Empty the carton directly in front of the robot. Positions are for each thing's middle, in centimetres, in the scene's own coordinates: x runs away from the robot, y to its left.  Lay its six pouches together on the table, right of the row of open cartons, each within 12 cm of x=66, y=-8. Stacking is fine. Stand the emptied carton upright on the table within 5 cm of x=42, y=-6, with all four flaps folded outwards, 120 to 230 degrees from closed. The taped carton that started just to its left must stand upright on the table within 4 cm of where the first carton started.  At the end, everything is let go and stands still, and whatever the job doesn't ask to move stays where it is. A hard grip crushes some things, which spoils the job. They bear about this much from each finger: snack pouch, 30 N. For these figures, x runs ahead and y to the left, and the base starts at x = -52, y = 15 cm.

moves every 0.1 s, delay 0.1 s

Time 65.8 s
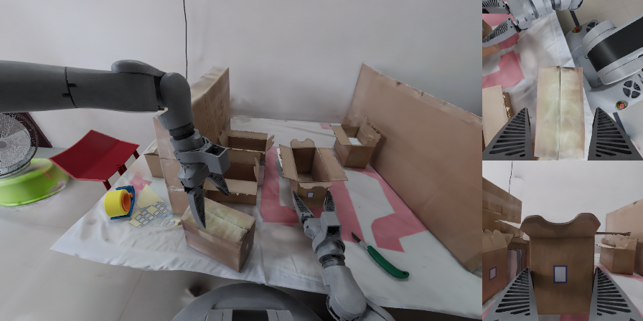C538 R566638376504500600600493496114e594602220 L483619340523597488456499410119e401509297 E500536

R497514501500499504490
R498512501500500504490
R497512501
R497513500
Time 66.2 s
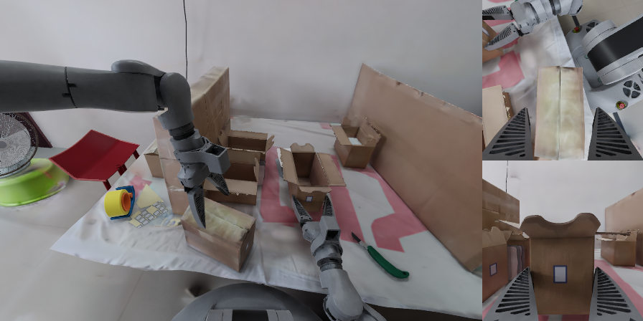C538 R566643376504501600600498496114e590604221 L483619340523597488456499410119e401509297 E500536

R497514500
R496513501501499501490
R495513501
R496507501
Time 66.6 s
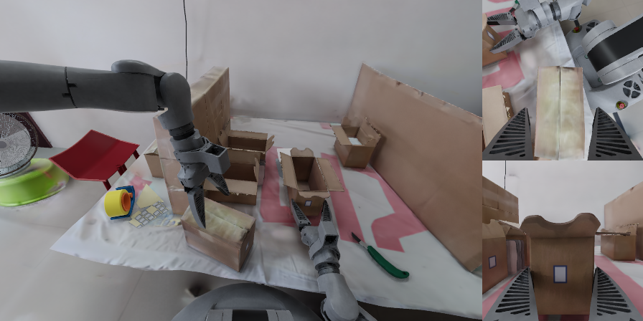C538 R566649375504501600600499496114e587606223 L483619340523597488456499410119e401509297 E500536

R496504501
R495503500
R495502494500499499514
R495501488500499499507
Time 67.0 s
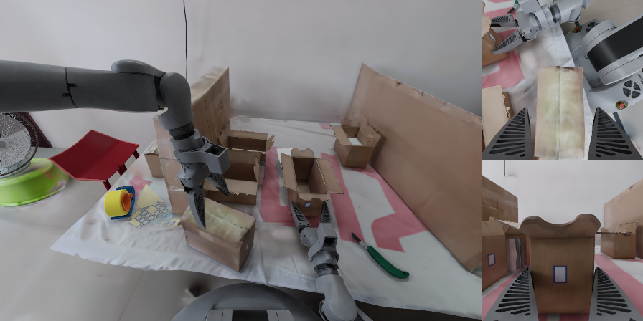C538 R566650375504500600600500496114e585606223 L483619340523597488456499410119e401509297 E500536

R496501484500499500507
R496500483
R496488474
R496477466
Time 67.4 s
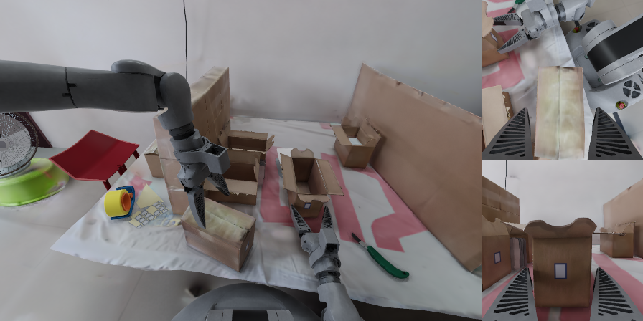C538 R565648368504500600600500496119e588604217 L483619340523597488456499410119e401509297 E500536

R497474461e517480461
R496475460e515478461
R496489473
R497499489
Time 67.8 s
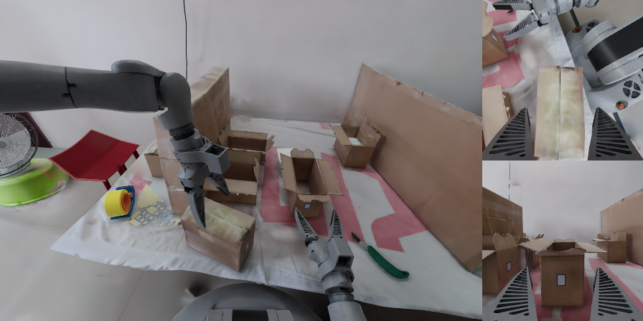C538 R565639355504500600600501496119e593598207 L483619340523597488456499410119e401509297 E500536

R499501498
hold
hold
L500506501
L500512501
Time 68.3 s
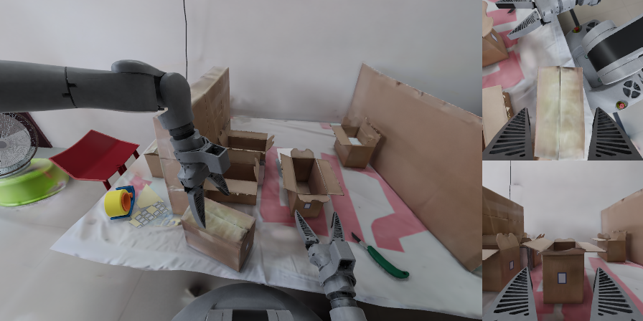C538 R564639355503500600600500497119e594597205 L483619340523597488456499410119e402509298 E500536

L500516502
L500516502e506498505
L500516502500499501500e507497505
L502510504
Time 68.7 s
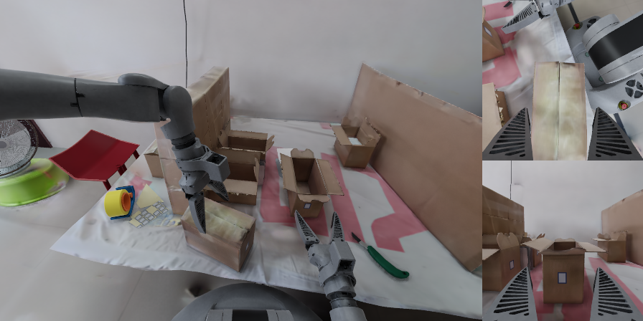C538 R564639355503500600600500497119e594597205 L483626341522597488456499410119e403511299 E500536

L501508502
L500511500
L500514500
L500516500
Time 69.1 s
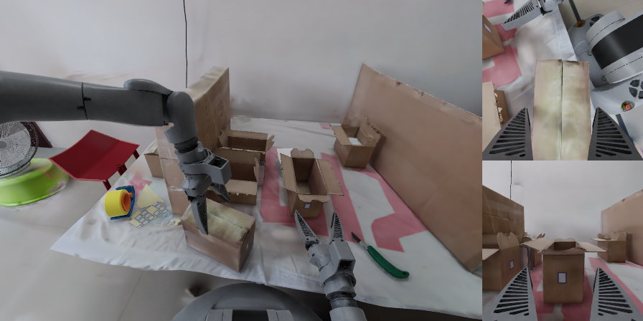C538 R564639355503500600600500497119e594597205 L483630341522597488457499410119e404511301 E500536

L500512500e505498503
L500511500e505497503
L501507502
L501509501
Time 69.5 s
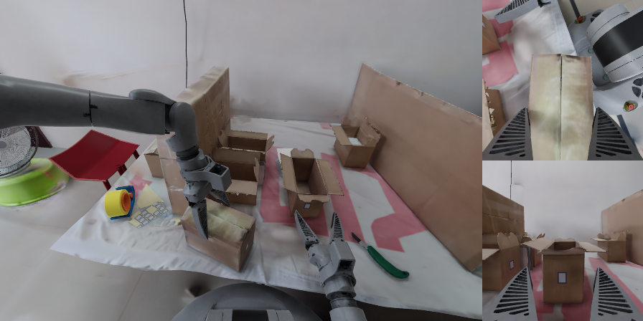C538 R564639355503500600600500497119e594597205 L483634341522597488457499410119e405512302 E500536

L500510500
L500508500
L500490500500500500460
L500472500500500500460
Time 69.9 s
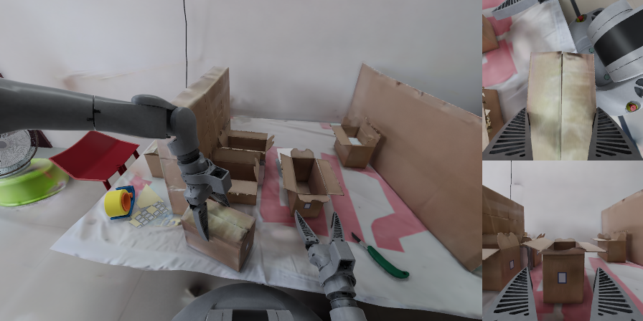C538 R564639355503500600600500497119e594597205 L483636341522597488457498410113e406513302 E500536

L501476501501500499460
L501490502501500499460
L500498500500500500460
hold
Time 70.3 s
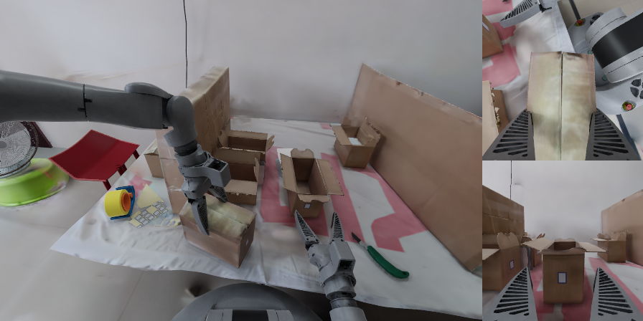C538 R564639355503500600600500497119e594597205 L483630341522597488457499410108e405510301 E500536

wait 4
R505498498 L507499500500498500490
R510496496 L513499500500496500490
R514494495 L516500500500496500490
R514494494 L515502497500496500490
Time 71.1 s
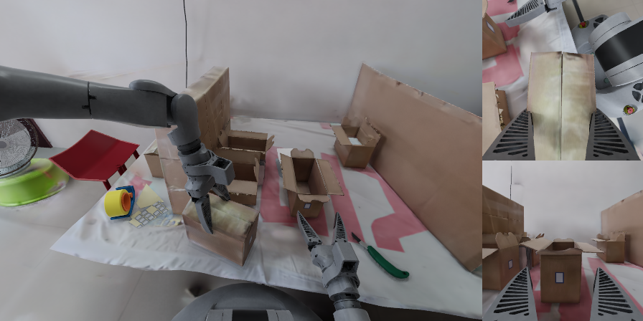C538 R568638353503500600600499497119e596595204 L487630342523597489461499408108e407509302 E500536

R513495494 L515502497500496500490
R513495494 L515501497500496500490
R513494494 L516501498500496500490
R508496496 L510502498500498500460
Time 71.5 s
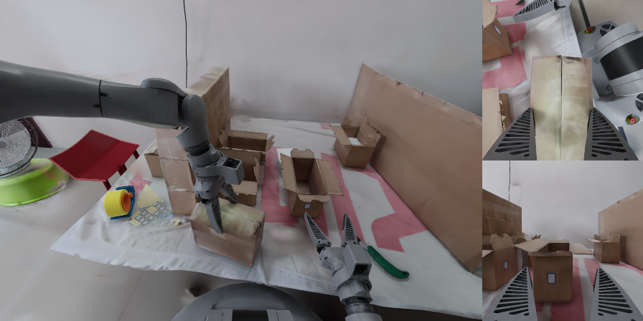C538 R573636351503500600600499497119e600592203 L493629342524597491467499406072e409510304 E500536

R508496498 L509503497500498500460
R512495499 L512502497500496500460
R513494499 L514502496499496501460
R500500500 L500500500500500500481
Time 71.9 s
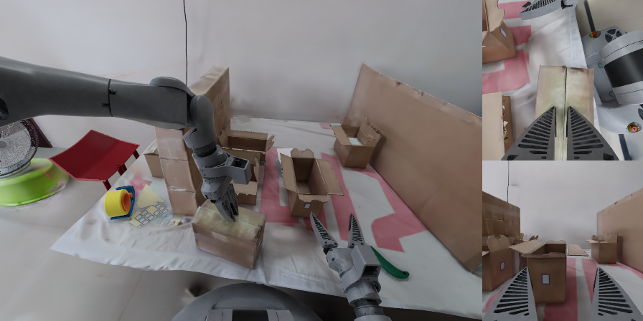C538 R577635350503500600600499497119e602590202 L498629341524597492471499404002e412510306 E500536

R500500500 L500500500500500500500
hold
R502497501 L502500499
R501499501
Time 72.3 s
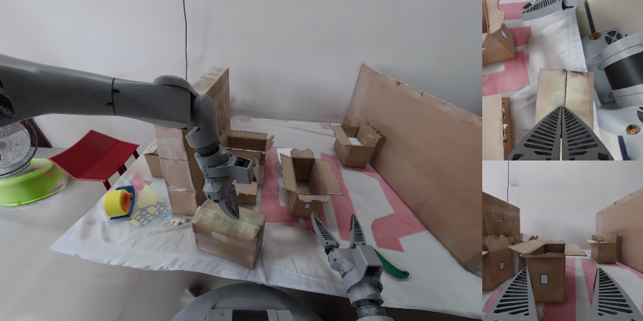C538 R577636350503500600600499497119e602590202 L498629341524597492471499404000e412510306 E500536

R502499501
R502498501 L498500500500501500515
R501498501 L496499500500501500515
L495498501500502500513
L495498502
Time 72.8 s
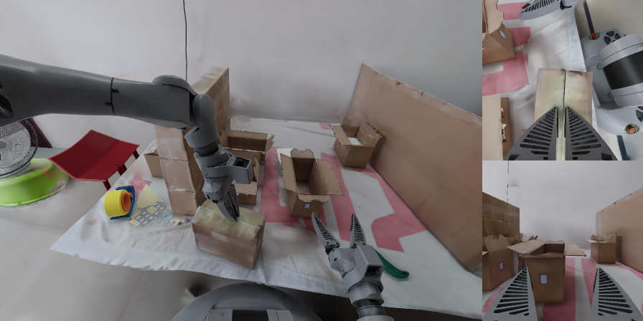C538 R577635350503500600600499497119e602590202 L497628341524597491470498405014e412510306 E500536

L495498503
L495499502501501500500
L495499502
L496499501500502501516
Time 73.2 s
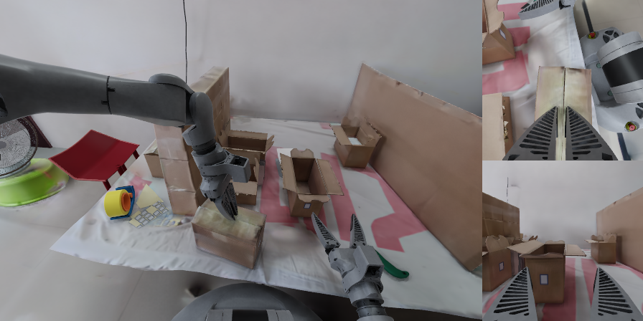C538 R577635350503500600600499497119e602590202 L495628341524597491469499405014e411509305 E500536

L497499500500502501516
L497499502501501500509
L497499501
L497499500501502500500
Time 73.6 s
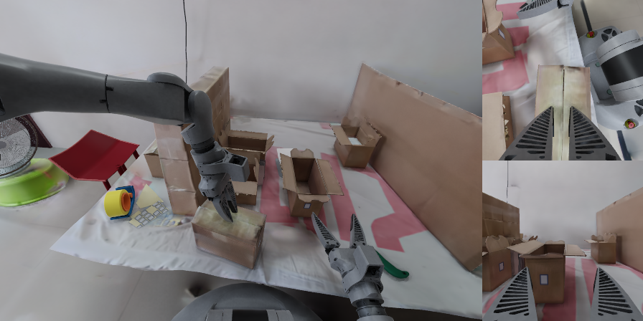C538 R577635350503500600600499497119e602590202 L494627341524597490468499405029e411509305 E500536

L497500501
L496499500
L496499500
L496499501500502500500
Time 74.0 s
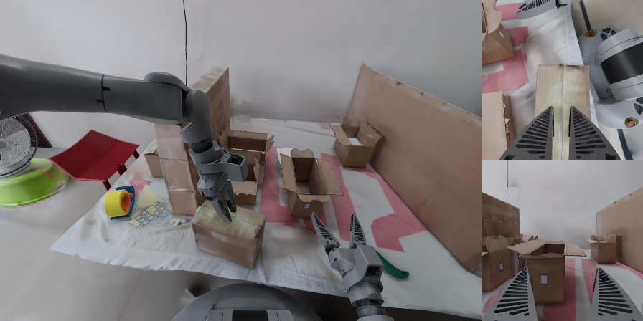C538 R577635350503500600600499497119e602590202 L494627342524597491467499406029e410508304 E500536

L497500500
L496499502
L497500501
L498500501501501501540
